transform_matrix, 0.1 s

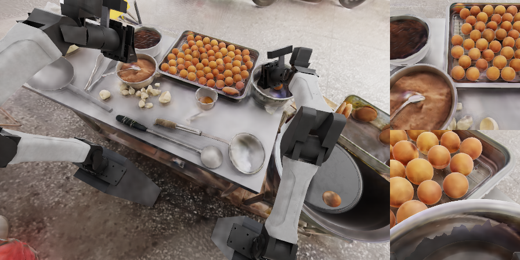R 614 -132 326, 51 60 -62, 75 -66 -3, 33. L 330 312 524, 74 2 -67, 3 -100 -1, 42. Camera -13 -90 946, 41 19 -89, 42 -91 0
right matrix: 0.427 0.748 0.509 0.614 0.449 -0.664 0.598 -0.132 0.785 -0.027 -0.619 0.326; gripper: 0.033
left matrix: 0.667 0.028 0.744 0.330 0.015 -1.000 0.024 0.312 0.745 -0.005 -0.667 0.524; gripper: 0.042

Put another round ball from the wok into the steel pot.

right matrix: 0.417 0.739 0.529 0.619 0.444 -0.674 0.590 -0.133 0.793 -0.011 -0.610 0.325; gripper: 0.031
left matrix: 0.666 0.028 0.745 0.330 0.015 -1.000 0.024 0.312 0.746 -0.005 -0.666 0.524
